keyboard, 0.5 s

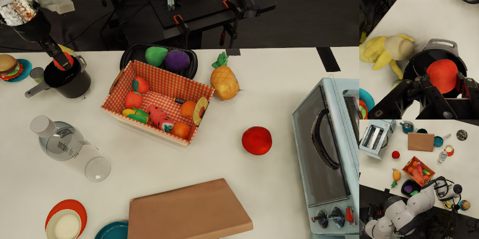R -342 515 448, 9 100 3, 68 -4 -73, 40. Camera 631, -1 89 45, 100 2 0

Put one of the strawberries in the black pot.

> a5 f25 s5 x39
